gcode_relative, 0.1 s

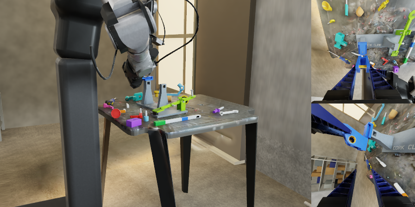R 190 70 145, 21 91 -36, 30 -40 -86, 45. L 277 126 203, 0 0 -100, 19 -98 0, 36. Camera -218 -1180 325, 39 90 -22, 92 -40 0

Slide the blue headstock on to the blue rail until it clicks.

T2 G91 G1 X2.5 Y0.7 Z-0.1 A0.0 B0.0 C0.0 S0.0
